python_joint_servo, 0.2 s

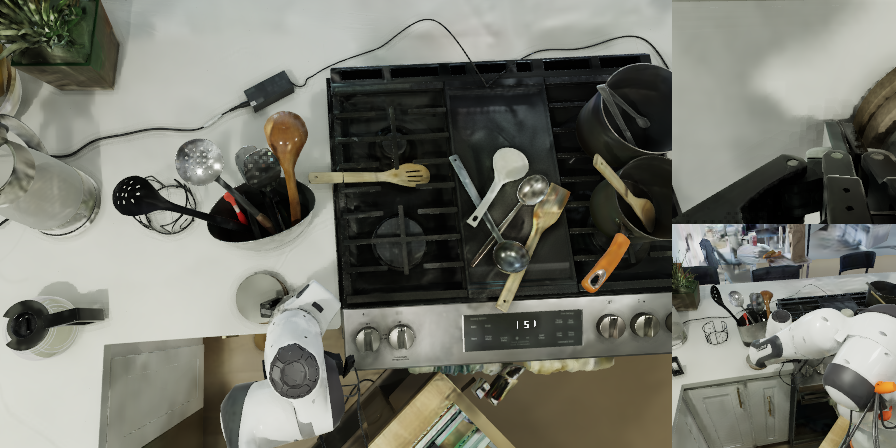R joints -80 -22 77 -146 35 158 10, 517 -78 19, 31 -16 -94, 64 77 8, 0. Camera 422 -114 942, 16 -15 -98, -69 -73 0
arm.servo_j([-1.392, -0.383, 1.348, -2.553, 0.613, 2.755, 0.174])
arm.gripper.move(0.000)

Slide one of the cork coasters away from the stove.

arm.servo_j([-1.456, -0.399, 1.436, -2.508, 0.580, 2.732, 0.243])
